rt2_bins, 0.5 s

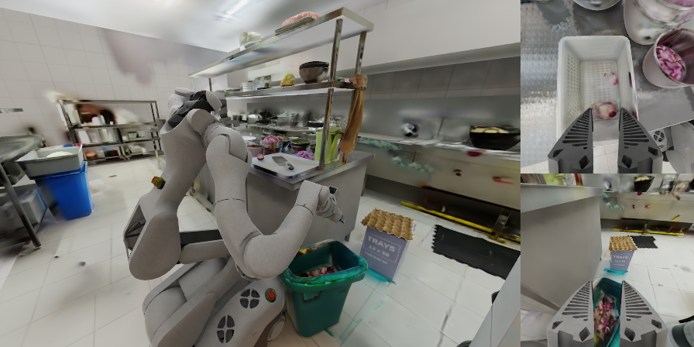R 485 -330 -158, 76 11 -64, 14 -99 0, 65. L 473 551 49, 22 -6 -97, -27 -96 0, 64. Camera -283 -690 352, 60 72 -34, 77 -64 -1

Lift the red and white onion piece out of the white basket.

0 128 128 128 128 128 128 114 129 128 117 128 127 128 118
